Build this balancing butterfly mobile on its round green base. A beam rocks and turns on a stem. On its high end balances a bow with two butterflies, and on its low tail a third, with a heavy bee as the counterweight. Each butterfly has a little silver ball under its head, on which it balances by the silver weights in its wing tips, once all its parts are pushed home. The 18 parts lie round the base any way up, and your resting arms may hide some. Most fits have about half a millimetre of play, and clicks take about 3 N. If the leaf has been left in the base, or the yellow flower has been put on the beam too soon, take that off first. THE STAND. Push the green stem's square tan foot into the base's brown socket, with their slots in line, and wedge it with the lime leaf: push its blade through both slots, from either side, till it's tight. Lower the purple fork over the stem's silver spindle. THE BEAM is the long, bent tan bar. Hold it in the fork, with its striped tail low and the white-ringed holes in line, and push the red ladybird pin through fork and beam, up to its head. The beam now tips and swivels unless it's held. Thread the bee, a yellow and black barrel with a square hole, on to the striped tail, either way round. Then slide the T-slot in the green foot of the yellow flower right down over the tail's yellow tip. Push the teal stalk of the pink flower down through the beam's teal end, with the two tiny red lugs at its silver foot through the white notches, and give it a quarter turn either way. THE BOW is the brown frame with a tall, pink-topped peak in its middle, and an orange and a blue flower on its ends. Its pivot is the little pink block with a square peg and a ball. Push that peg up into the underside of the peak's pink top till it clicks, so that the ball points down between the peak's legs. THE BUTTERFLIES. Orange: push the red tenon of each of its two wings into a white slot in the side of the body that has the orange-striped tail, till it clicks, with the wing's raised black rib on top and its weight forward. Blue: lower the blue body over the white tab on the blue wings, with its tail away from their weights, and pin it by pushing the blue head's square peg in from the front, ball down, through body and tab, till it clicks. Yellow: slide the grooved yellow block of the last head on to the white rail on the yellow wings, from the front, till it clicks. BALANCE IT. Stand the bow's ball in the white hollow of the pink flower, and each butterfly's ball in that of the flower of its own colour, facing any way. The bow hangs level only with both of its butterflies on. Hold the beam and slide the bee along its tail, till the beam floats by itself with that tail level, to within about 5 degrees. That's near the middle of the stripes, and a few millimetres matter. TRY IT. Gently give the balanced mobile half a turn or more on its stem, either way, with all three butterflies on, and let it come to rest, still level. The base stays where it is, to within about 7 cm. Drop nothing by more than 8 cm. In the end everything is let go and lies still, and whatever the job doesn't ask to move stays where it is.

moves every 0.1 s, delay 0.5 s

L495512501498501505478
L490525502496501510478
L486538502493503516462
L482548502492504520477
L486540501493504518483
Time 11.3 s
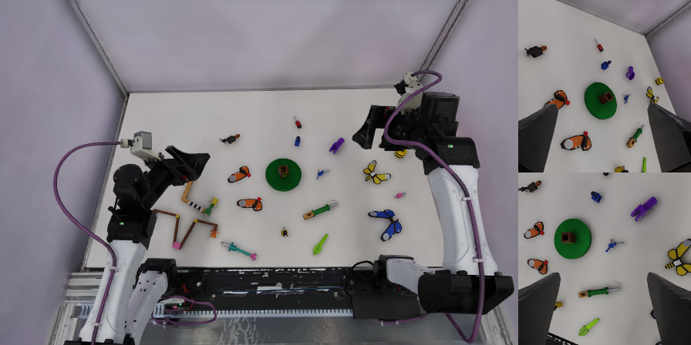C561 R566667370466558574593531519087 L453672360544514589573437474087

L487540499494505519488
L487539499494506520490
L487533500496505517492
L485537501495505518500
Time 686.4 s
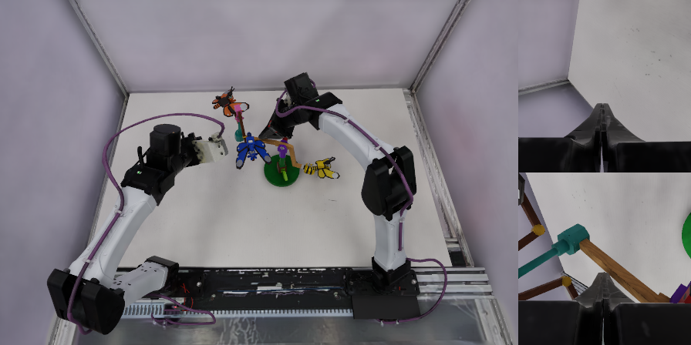C561 R495696392438572530571568483000 L444681376520558579526575439000

R502504500
R502504500
R502503500
hold
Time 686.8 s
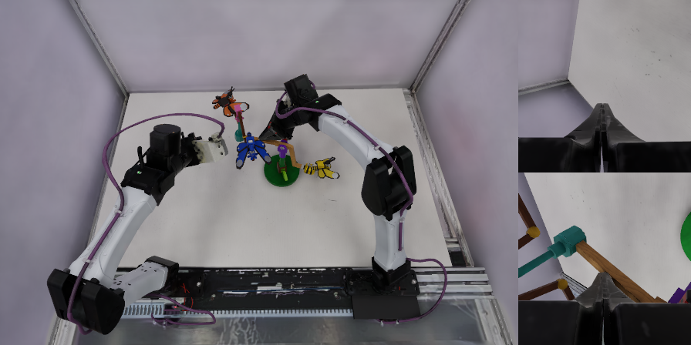C561 R495697392438572531571569483000 L444681376520558579526575439000

R501498500
R501496501
R501496500
R501496500
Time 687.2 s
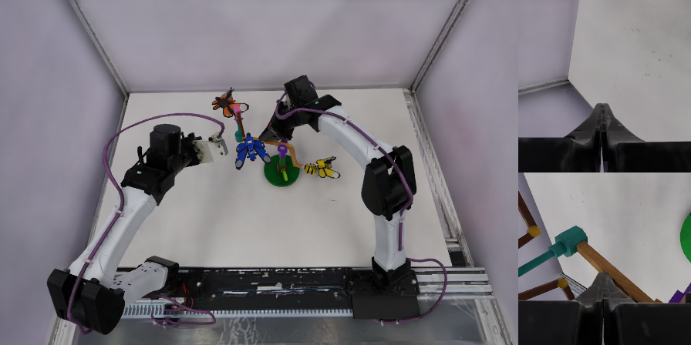C561 R495698392438572530571568482000 L444681376520558579526575439000

R500496500
R500496500
R500497500
R500498500
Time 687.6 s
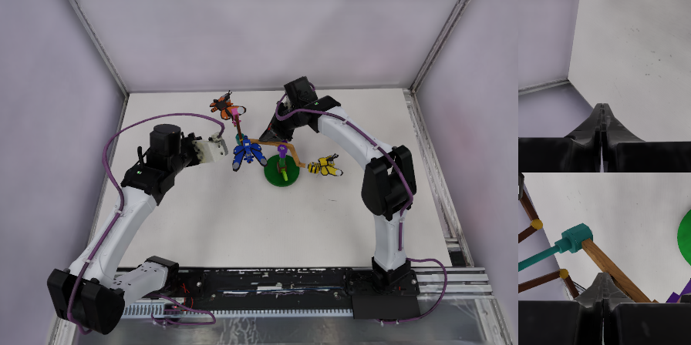C561 R495699392438573531571568482000 L444681376520558579526575439000

hold
hold
hold
hold
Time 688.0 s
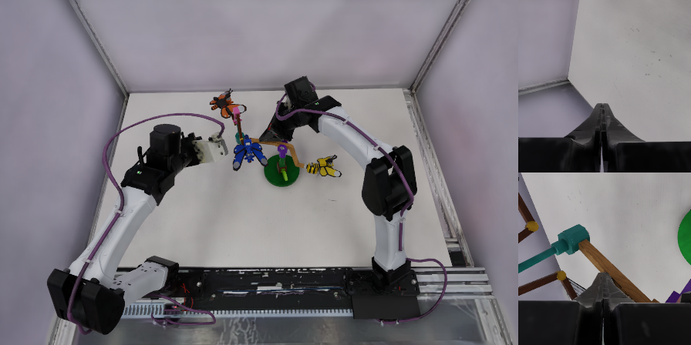C561 R495698392438572531571568483000 L444681376520558579526575439000

hold
hold
hold
hold
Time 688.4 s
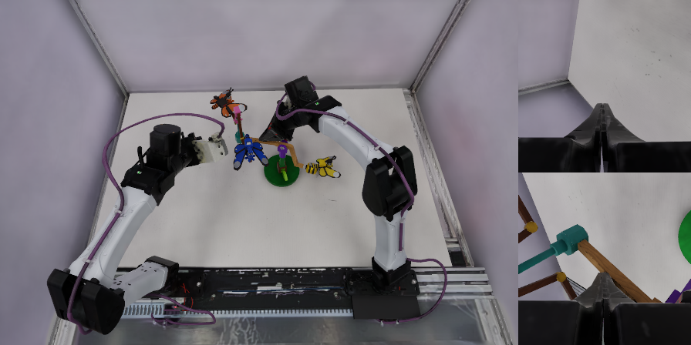C561 R495698392438572531571568483000 L444681376520558579526575439000

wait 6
R502493500
R504487500
R506478499
R508469499
R521466497503497499500
R534469493504493498500
R532480492503493498500
R538485493504489497500
R539492491505485497500
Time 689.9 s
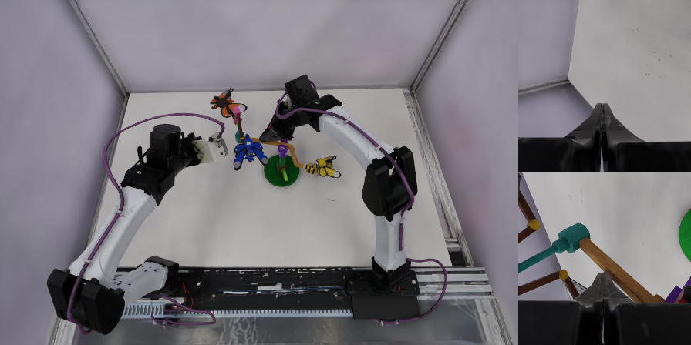C561 R495695392438572531571568483000 L444681376520558579526575439000

R539496489505482496500
R544496489507479496500
R546497488509477496500
R535498488507479497500
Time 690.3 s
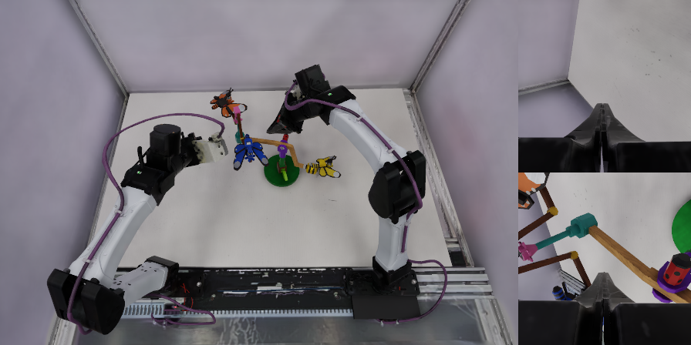C561 R505687392438571533573567490000 L444681376520558579526575439000

R533501488507477497500
R531505489508474497500
R531511492508471497500
R530518497508470497500
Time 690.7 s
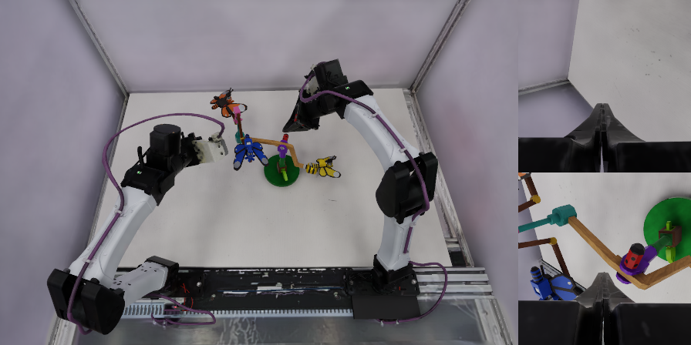C561 R518687392438573529577563506000 L444681376520558579526575439000

R523531500505469497500
R516544502502468497500
R507553502499467497500
R501555501499467499500
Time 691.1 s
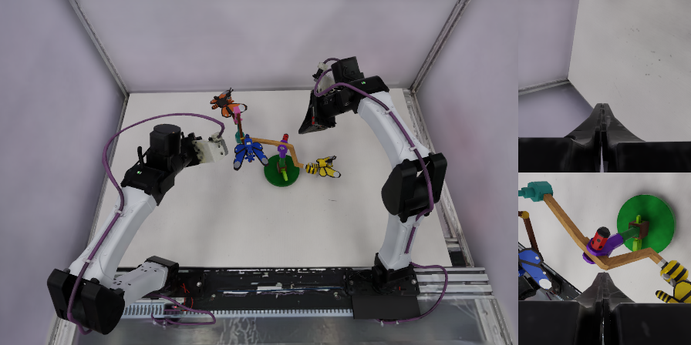C561 R528686391436573525577557528000 L444681376520558579526575439000

R496552501498469500500
R492550500497471502500
R489545499496474503500
R486543496495477504500
